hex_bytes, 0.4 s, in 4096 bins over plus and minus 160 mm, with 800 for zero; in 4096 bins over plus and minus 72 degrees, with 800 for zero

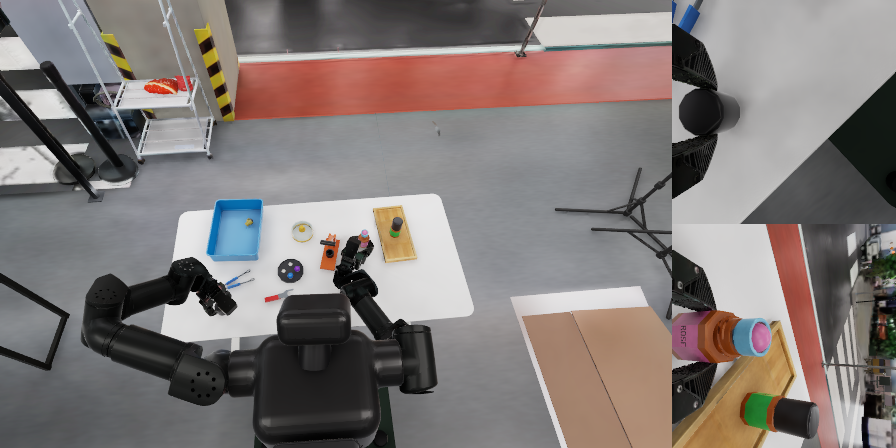R 125 1363 800, 39 38 84, 91 1 -42, 44. L -425 1356 501, -1 100 -1, -64 -1 -77, 42. Camera 1405, 0 84 54, 100 -1 0

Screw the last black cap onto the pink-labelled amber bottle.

8BF8B53D089C8526BFFFF95A4865BA8E186E4F3FFF
